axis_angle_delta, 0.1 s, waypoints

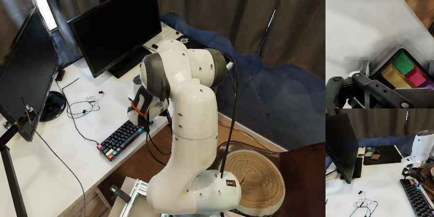R 323 -376 2, -1 -1 -100, -40 92 -1, 88. Camera 0 207 1044, 22 -55 -81, -93 -36 -1

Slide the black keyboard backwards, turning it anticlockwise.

position: 2.3 1.4 0.2; rotation: 0.13 0.09 0.99 3.8
